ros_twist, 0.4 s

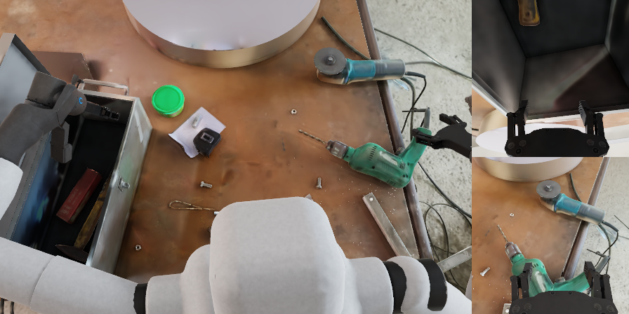R 359 -431 253, 74 31 -59, 40 -92 2, 72. L 505 357 188, 35 -14 -93, 45 89 3, 72. Camera -38 47 1151, 37 -2 -93, -9 -100 -1

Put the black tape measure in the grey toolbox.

right_twist: {linear: {x: 0.000, y: 0.000, z: 0.000}, angular: {x: 0.00, y: 0.00, z: 0.00}}
right_gripper: {position: 0.072}
left_twist: {linear: {x: 0.148, y: -0.096, z: 0.129}, angular: {x: -0.16, y: -0.36, z: 0.10}}
left_gripper: {position: 0.072}
